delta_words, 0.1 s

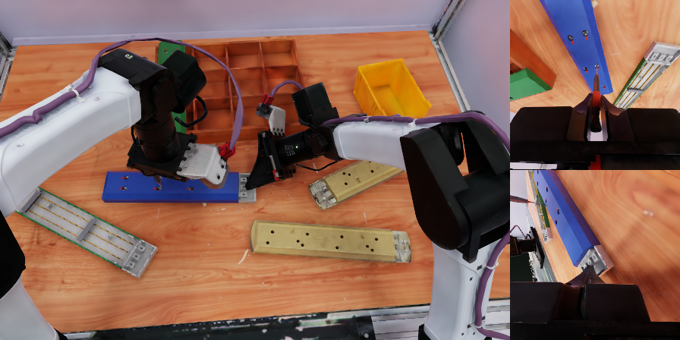R 6 674 325, -84 55 -3, 47 75 46, 0. L -173 587 306, -2 100 -1, -27 -2 -96, 13. Camera 697, 2 89 46, 100 -2 0

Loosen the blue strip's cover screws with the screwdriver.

R right 11 down 27 near 5 tipnear 1 cw 1 tipright 5 L left 5 up 7 away 2 tipaway 2 close 13
